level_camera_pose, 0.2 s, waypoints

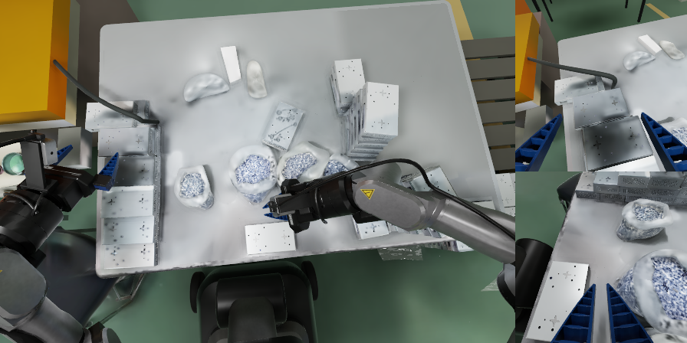R 35 657 17, -70 69 -16, -22 1 98, 14. L -362 549 138, 12 59 80, 99 2 -16, 101. Camera 754, 1 98 18, 100 -1 0
R509664254430569484478501598014 L410637284512559580599502484101

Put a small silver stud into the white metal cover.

R505666255441579482469499595014
